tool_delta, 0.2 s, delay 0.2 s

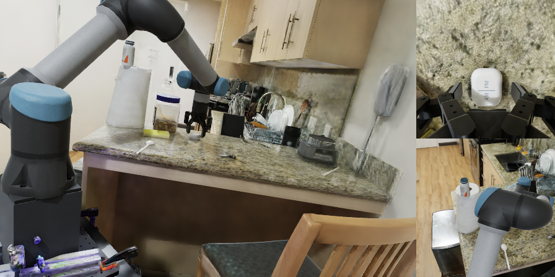R -4 316 1270, 0 100 0, 89 0 -45, 70. Camera 342, 5 25 97, 98 -18 0

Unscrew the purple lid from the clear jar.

R500500450500500500505
